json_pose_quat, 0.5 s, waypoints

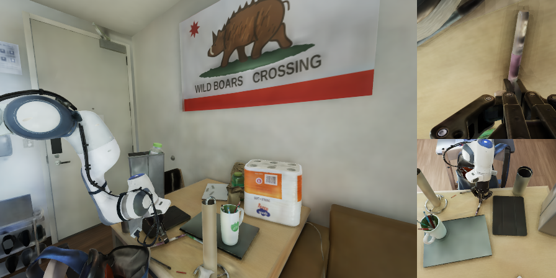R 637 14 19, 30 -10 -95, 35 94 1, 8. Camera 230 -623 568, 74 66 -11, 66 -75 -2
{"arm": {"position": [0.637, 0.014, 0.019], "rotation": [0.157, 0.176, 0.972, -0.021], "gripper": 0.008}}

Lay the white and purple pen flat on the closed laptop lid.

{"arm": {"position": [0.714, 0.000, 0.067], "rotation": [0.154, 0.171, 0.973, -0.026], "gripper": 0.000}}
